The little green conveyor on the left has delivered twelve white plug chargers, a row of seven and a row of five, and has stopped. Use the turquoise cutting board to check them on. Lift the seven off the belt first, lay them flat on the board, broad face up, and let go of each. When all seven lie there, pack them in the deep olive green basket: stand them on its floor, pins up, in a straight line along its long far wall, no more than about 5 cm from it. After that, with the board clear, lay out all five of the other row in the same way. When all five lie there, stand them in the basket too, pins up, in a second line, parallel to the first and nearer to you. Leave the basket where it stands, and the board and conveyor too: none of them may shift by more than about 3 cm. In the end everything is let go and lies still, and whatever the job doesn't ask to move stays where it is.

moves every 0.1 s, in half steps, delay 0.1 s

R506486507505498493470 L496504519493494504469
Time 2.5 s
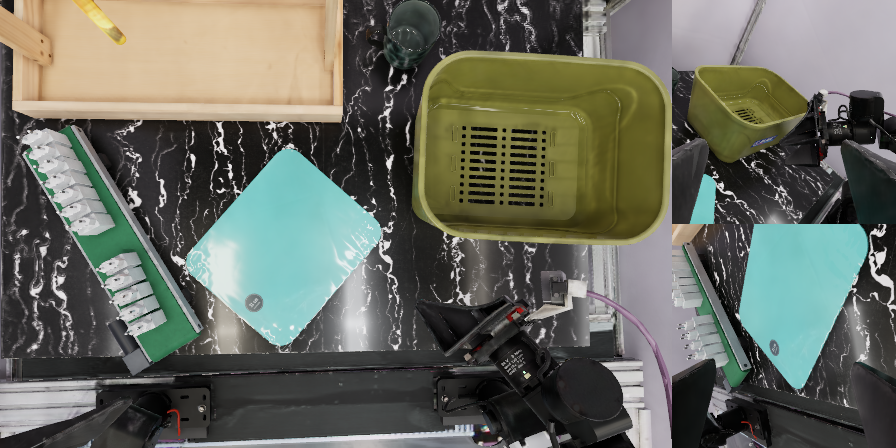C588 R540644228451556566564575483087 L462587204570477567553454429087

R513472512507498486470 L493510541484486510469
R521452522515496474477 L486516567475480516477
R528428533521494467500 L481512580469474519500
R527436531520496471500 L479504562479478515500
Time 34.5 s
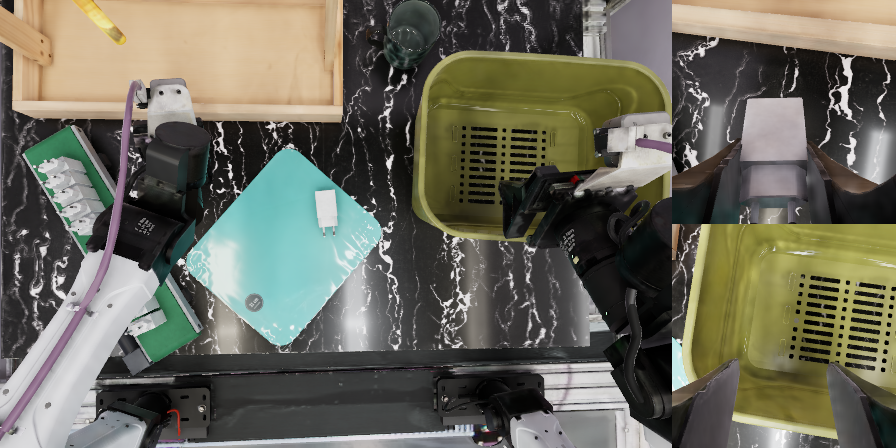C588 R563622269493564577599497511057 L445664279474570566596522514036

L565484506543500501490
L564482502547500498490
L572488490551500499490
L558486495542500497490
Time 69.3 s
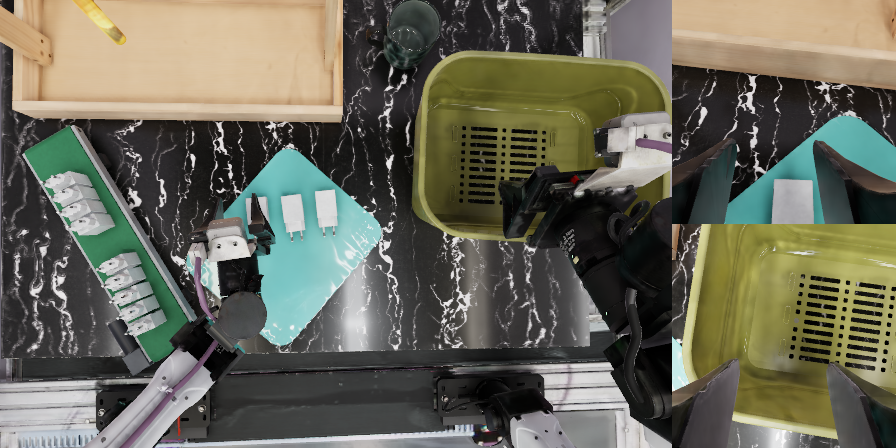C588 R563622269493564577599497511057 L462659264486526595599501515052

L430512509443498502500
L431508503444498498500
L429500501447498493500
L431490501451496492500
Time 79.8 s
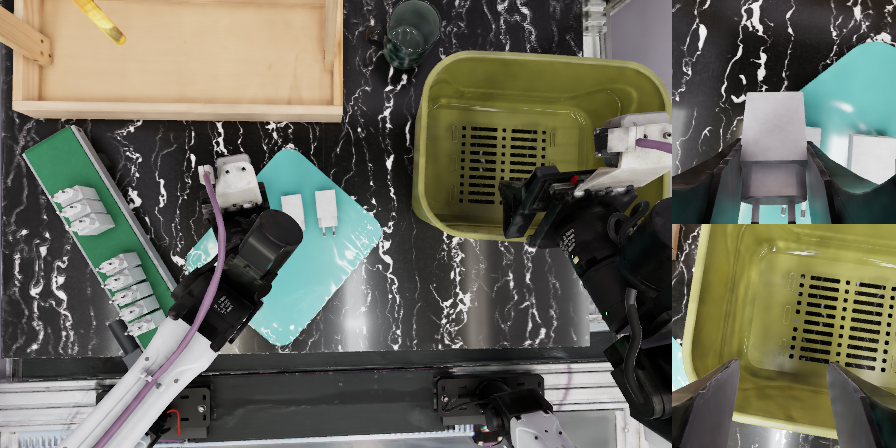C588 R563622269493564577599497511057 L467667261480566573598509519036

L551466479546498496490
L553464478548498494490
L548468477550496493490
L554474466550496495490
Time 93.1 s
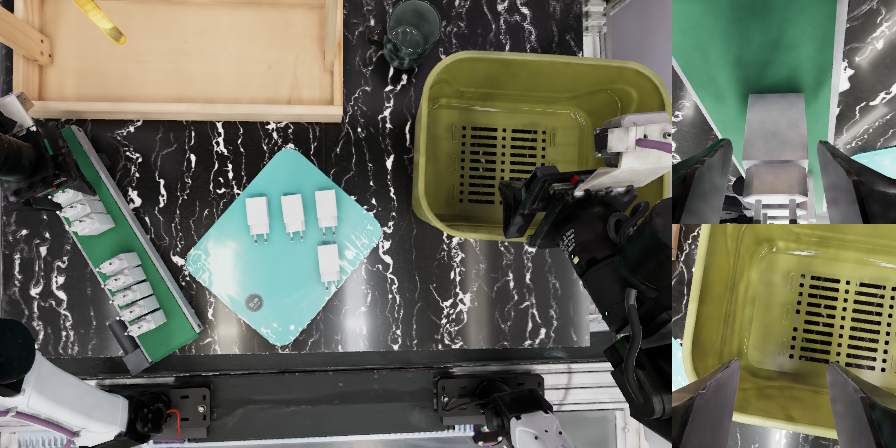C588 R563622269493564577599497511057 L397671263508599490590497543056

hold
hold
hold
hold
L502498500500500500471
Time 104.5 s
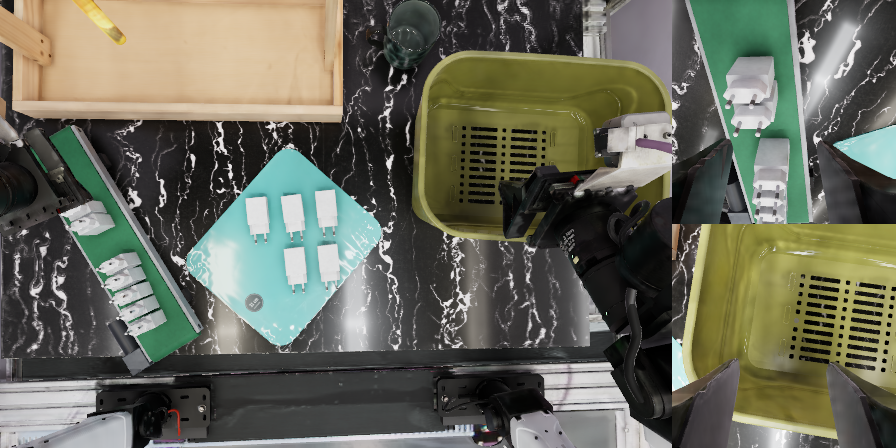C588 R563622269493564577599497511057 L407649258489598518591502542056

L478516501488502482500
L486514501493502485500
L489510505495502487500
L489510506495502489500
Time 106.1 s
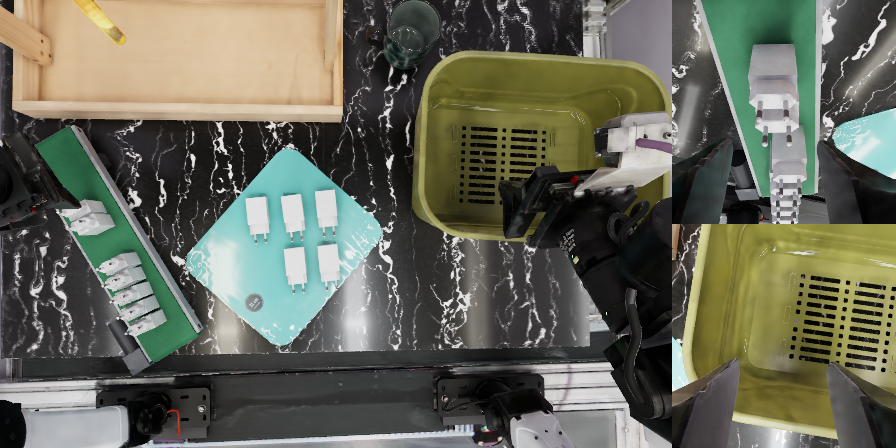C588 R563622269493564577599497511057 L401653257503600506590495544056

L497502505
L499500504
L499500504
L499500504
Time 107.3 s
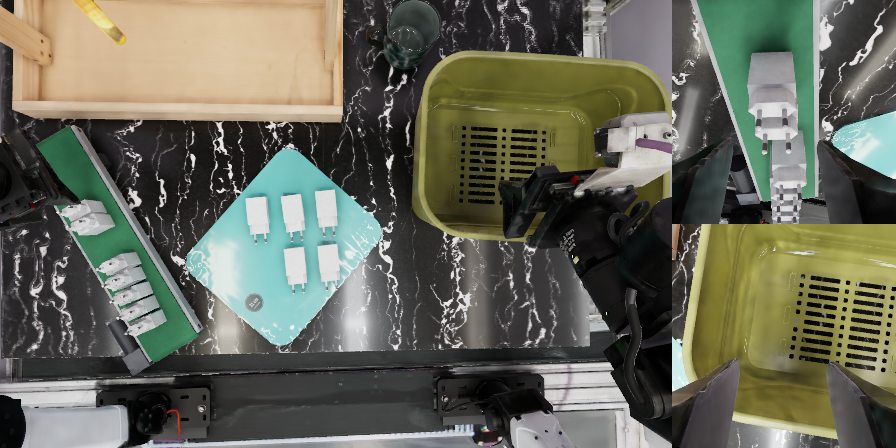C588 R563622269493564577599497511057 L400655258503600506590495544056

L504564491480500494500
L503556487482500494500
L503544487485500495500
L505536485487500497500
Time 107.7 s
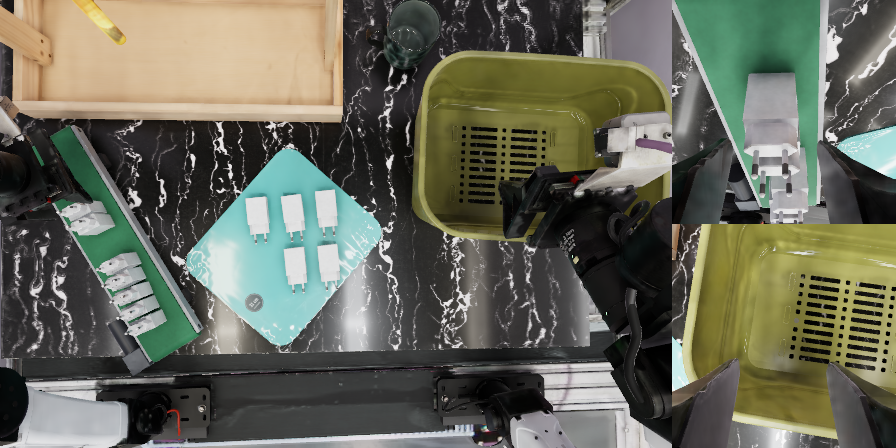C588 R563622269493564577599497511057 L400663259505600498590496544056

L505534485487500497500
L505532485487500497500
L505530485487500497500
L505530485487500497500
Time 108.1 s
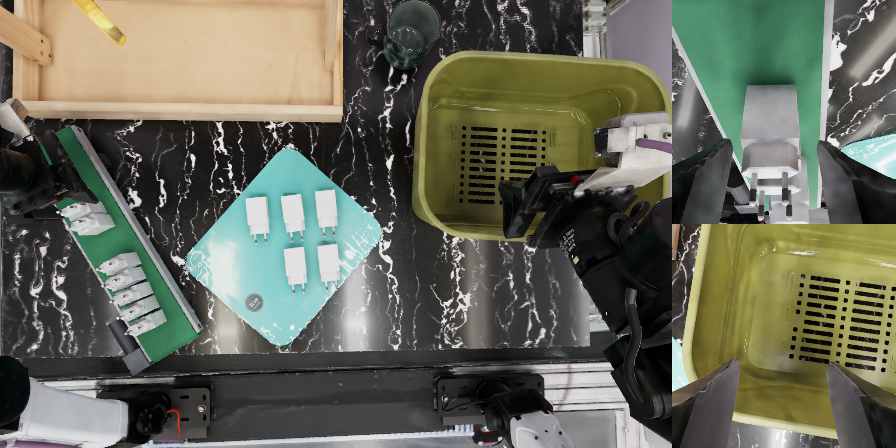C588 R563622269493564577599497511057 L400667259506600495590497544056

L505528485489500496500
L505520485491500498500
L503512487493500497500
L505508485493500497500
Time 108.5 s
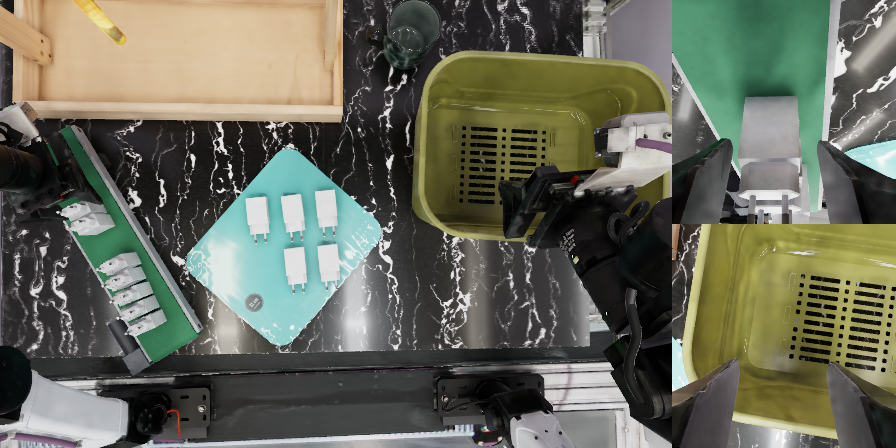C588 R563622269493564577599497511057 L400669259507599493590497544056

L505508485491500498500
L505508485491500498500
L505508485493500497500
L505504485493500497500
L505502485
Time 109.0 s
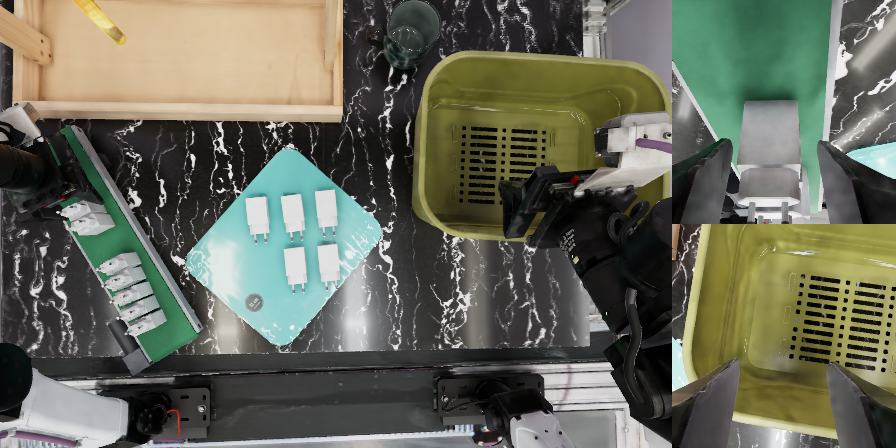C588 R563622269493564577599497511057 L400670259507599492590497544056

L503500487
L504500489
L502498491
L501498494
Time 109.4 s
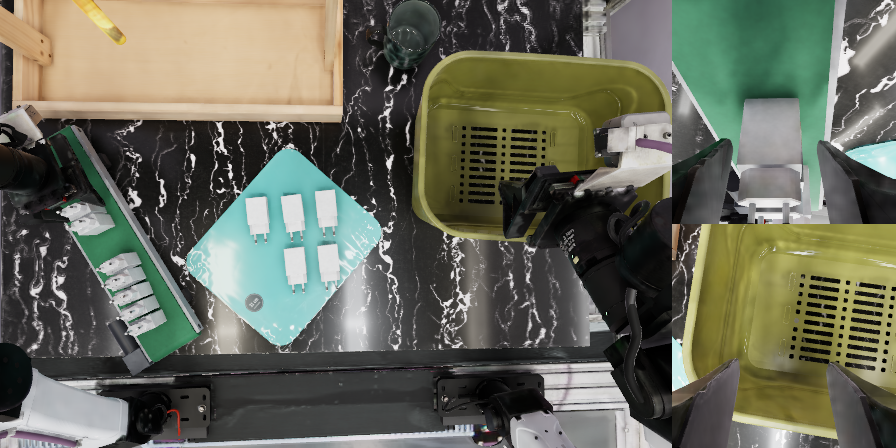C588 R563622269493564577599497511057 L401671258508599490590497544056

hold
hold
hold
hold
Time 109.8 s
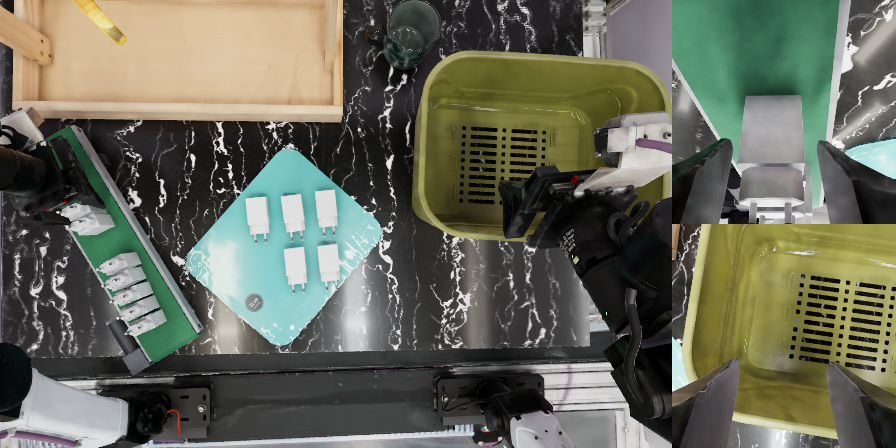C588 R563622269493564577599497511057 L401671257508599489589497545056

hold
L500498502502500502471
L500498502502500502471
L500498502502500502479
L500496502502500502492
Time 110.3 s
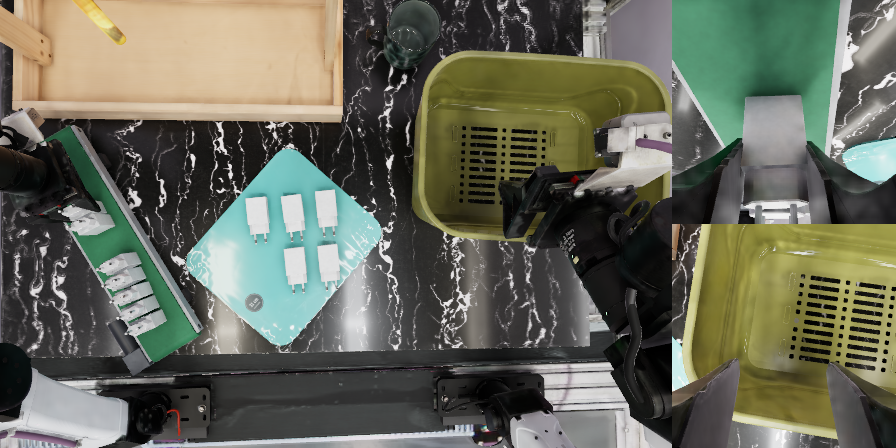C588 R563622269493564577599497511057 L401671257508599489589497545036

L500496502502500502492
L500496502502500502492
L497468507511500504490
L496438509520500508490
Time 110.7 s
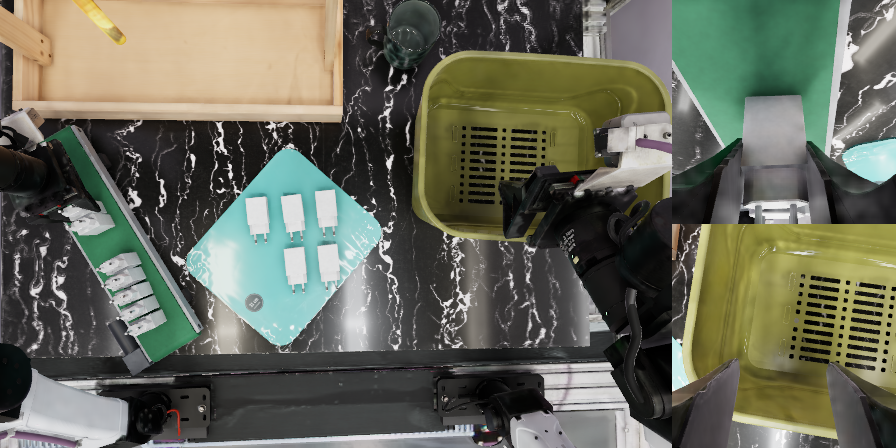C588 R563622269493564577599497511057 L401671257508599489590497545036

L507414523534502513490
L516396535545504519490
L534404544552506523490
L550420552555508525490
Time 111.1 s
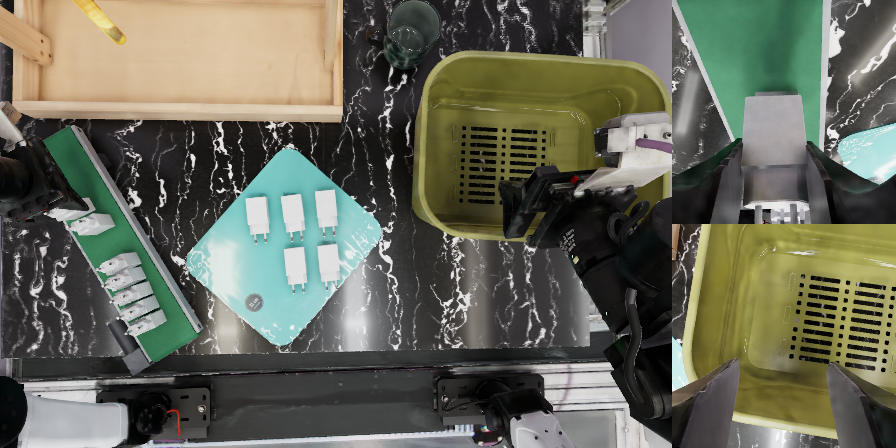C588 R563622269493564577599497511057 L402658258503600506590495543036

L569446552555508527490
L575460553557506526490
L578474548559502526490
L578478548563500525490
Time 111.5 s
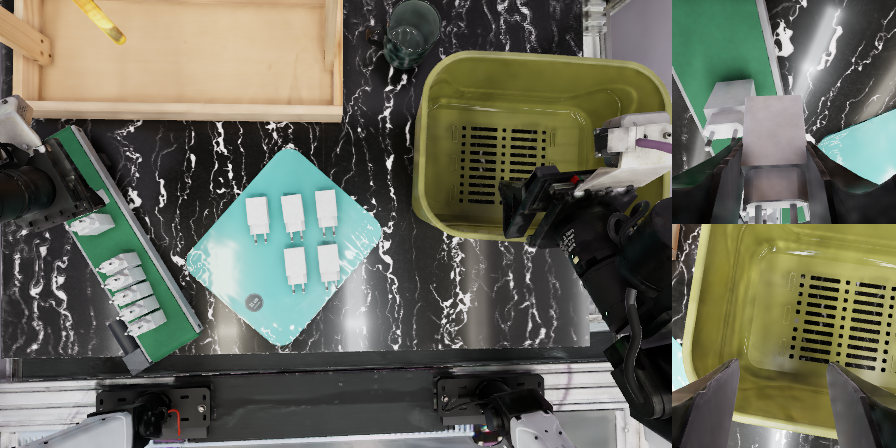C588 R563622269493564577599497511057 L415654258495597525594496533036

L554478550556496520490
L554482548555496519490
L555486547557496518490
L553490537552496515490
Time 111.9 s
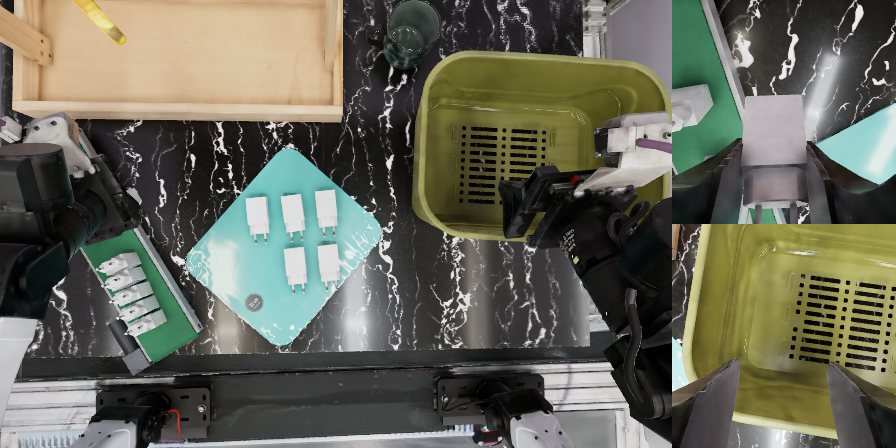C588 R563622269493564577599497511057 L426656258488589543596499529036

L567490532554498515490
L567484534560498511490
L562488531558496512490
L567490524559496509490
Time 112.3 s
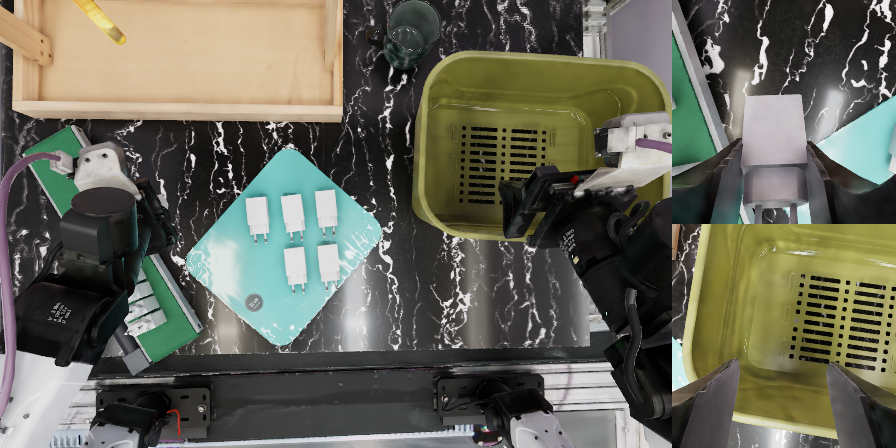C588 R563622269493564577599497511057 L437661254485581557597502522036

L567486524563496507490
L564486521561494505490
L567484514562496503490
L568480512564496502490
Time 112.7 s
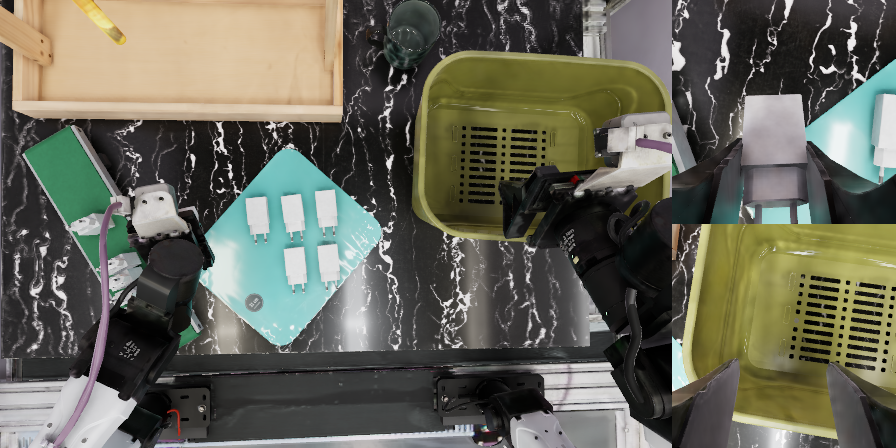C588 R563622269493564577599497511057 L447667250484569571598505517036

L563478509561496499490
L566474500563496496490
L567470496566496494490
L560470495560494493490
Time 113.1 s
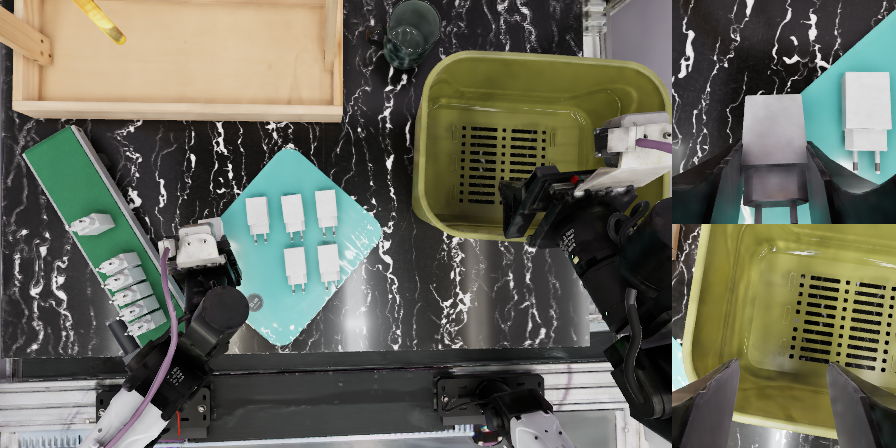C588 R563622269493564577599497511057 L456671245487552584599507510036

L558478485558494493490
L557480479556494492490
L547478479549494491490
L547484471545494490490
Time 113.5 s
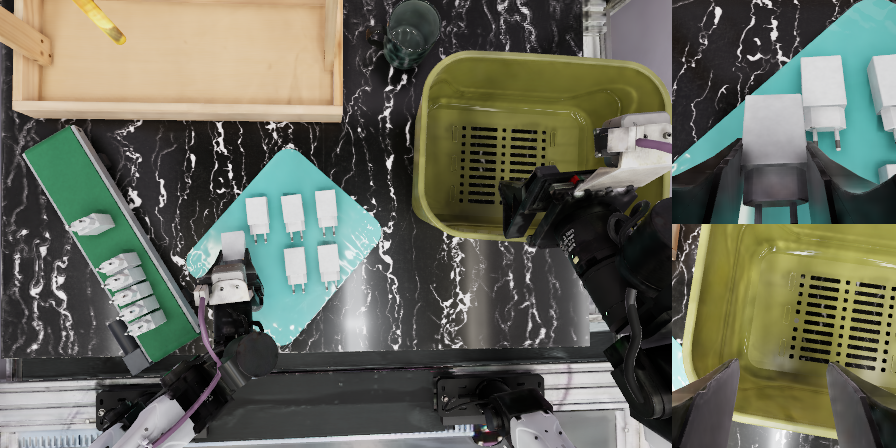C588 R563622269493564577599497511057 L465675238492535593599509505036

L545482470544492486490
L534484476536492488490
L528498479530492487490
L520500489525488484490
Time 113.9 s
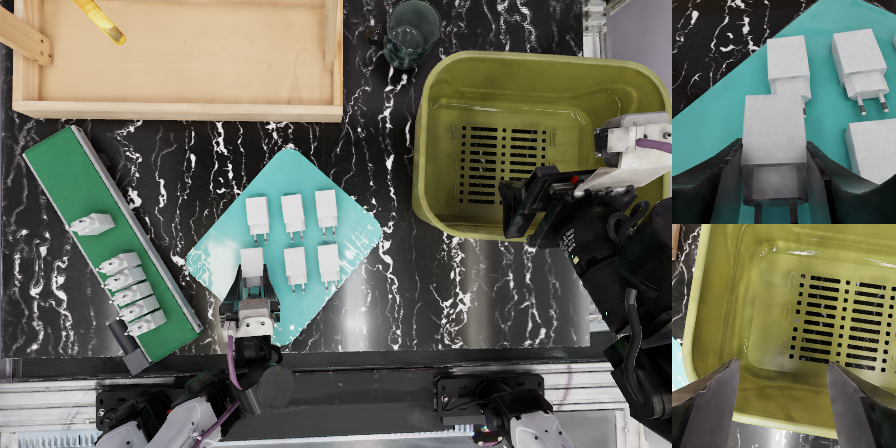C588 R563622269493564577599497511057 L470677233496523597600509502036

L519506492523490485490
L514512491516492488490
L510508498513492487490
L507504503512492487490
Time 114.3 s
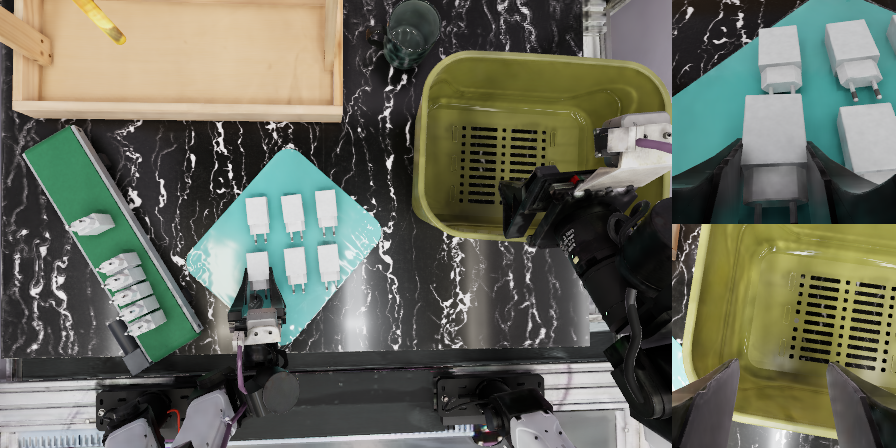C588 R563622269493564577599497511057 L472681231494518598600508504036

L507508503510492488490
L504510501508494490490
L506506501508494490490
L509506502508494490490
